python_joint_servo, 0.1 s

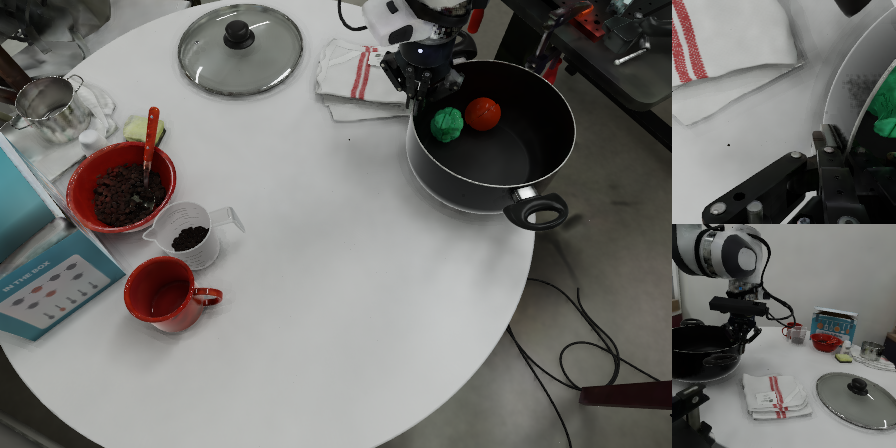R joints 3 33 3 -139 -9 172 -19, 450 69 86, -2 1 -100, -55 83 2, 4. Camera 827 430 661, -24 -38 -89, -85 53 0
arm.servo_j([0.055, 0.583, 0.052, -2.433, -0.159, 3.002, -0.325])
arm.gripper.move(0.004)

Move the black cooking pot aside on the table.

arm.servo_j([0.090, 0.610, 0.016, -2.436, -0.175, 3.055, -0.313])
arm.gripper.move(0.000)
